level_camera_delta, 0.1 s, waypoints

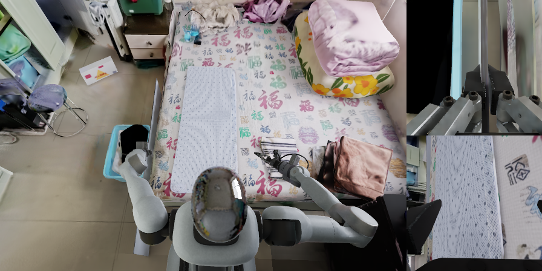R 324 1288 579, -54 56 62, 65 75 -11, 98. L -427 1521 730, 0 84 54, 100 0 0, 7. Camera 1620, -1 87 49, 100 1 0

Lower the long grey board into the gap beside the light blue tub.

R499499501500500500499 L500500500499500500507
